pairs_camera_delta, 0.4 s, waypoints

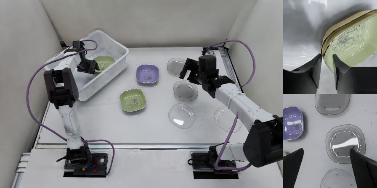R 246 -95 835, -5 -39 92, 95 25 16, 83. L -281 -143 1022, 4 16 99, 22 -96 15, 22. Camera 856, -2 -51 -86

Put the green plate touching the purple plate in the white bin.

L: position x=+36 y=-2 z=-160 rotation rx=+0.9 ry=+2.4 rz=+3.4 grip=+1
